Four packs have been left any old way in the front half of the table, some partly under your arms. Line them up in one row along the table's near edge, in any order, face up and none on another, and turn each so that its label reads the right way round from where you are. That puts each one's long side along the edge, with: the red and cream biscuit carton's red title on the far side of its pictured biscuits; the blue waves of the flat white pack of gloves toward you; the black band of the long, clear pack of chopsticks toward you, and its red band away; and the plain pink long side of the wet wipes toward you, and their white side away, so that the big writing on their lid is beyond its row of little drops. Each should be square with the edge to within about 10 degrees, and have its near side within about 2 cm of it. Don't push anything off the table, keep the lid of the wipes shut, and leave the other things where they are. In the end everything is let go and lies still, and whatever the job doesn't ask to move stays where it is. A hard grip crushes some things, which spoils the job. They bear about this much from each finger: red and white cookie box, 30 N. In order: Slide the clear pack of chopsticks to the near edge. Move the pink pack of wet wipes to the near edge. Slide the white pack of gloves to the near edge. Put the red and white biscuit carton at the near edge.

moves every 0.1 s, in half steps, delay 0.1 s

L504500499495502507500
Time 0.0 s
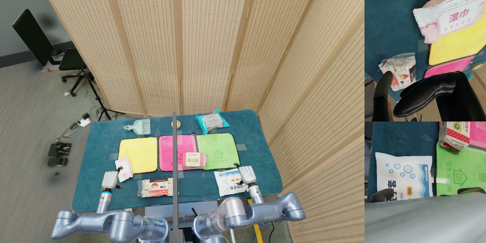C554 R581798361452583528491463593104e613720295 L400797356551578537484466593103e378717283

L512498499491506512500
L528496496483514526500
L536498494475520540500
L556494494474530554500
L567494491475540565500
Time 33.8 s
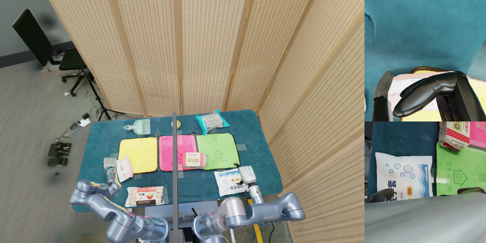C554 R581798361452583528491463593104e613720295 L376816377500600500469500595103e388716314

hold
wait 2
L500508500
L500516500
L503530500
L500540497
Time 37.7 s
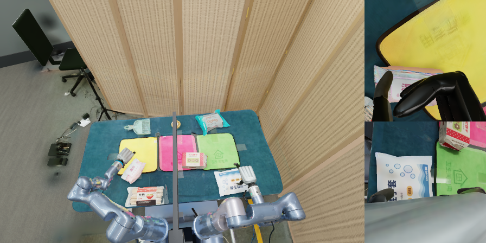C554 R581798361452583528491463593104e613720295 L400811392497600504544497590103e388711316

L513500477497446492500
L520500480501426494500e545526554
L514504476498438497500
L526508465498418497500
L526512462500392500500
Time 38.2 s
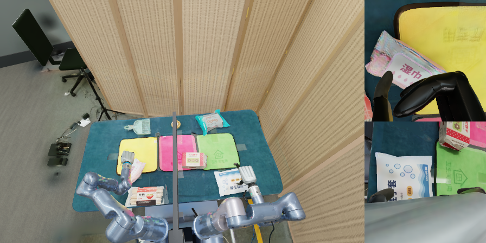C554 R581798361452583528491463593104e613720295 L404811386499600502486498599103e396717323

L547520456500384497500
L537522460498406497500
L531522468498426497500
L518514484499458498500
L514510489499482498500
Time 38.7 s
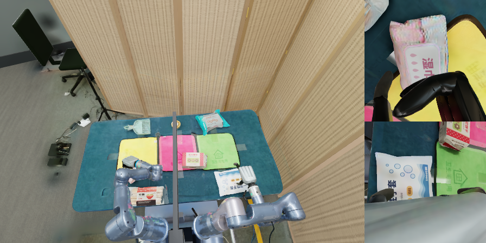C554 R581798361452583528491463593104e613720295 L410815378499600502419498559103e423734334

L502502496498494501500
hold
hold
hold
hold
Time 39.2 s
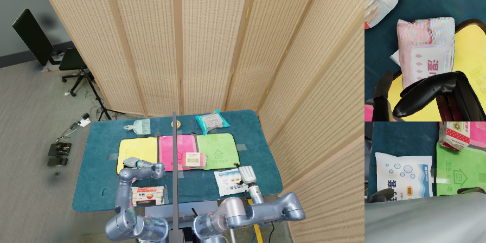C554 R581798361452583528491463593104e613720295 L411816378498600501416498555103e427735335

L503506500
L503510500
L503514500
L500508500
L500508500
L498510501
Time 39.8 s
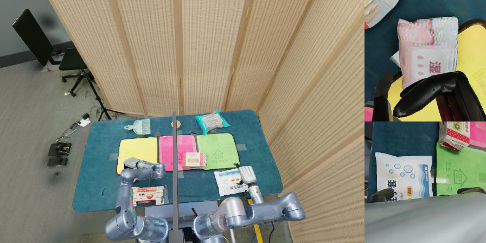C554 R581798361452583528491463593104e613720295 L411818377498600501416498555103e428737334

L500514500
L500514500
L500514500
L500514503
L501510502
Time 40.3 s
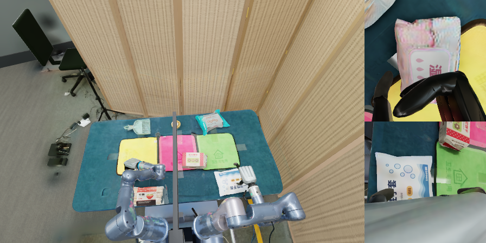C554 R581798361452583528491463593104e613720295 L411821377498600501416498554103e430738333

L503510500
L501512502
L501514502
L503508500
L503508500
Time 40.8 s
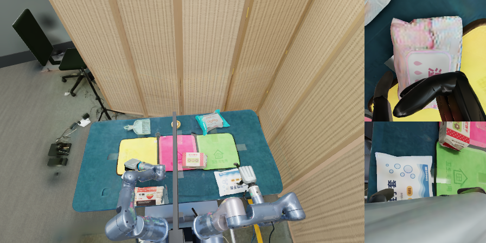C554 R581798361452583528491463593104e613720295 L411824377498600501416498554103e431740333

L501510502
L501510502e508496504
L503508500e508494507
L500506500
L498504501
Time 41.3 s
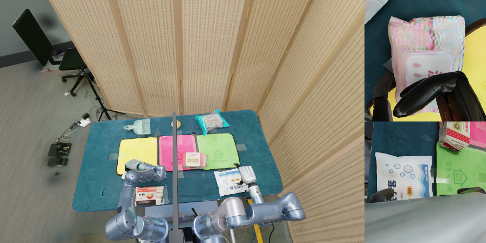C554 R581798361452583528491463593104e613720295 L411826377498600501416498555103e433740333

L500504500
hold
L500504500
L501504502
L500500500
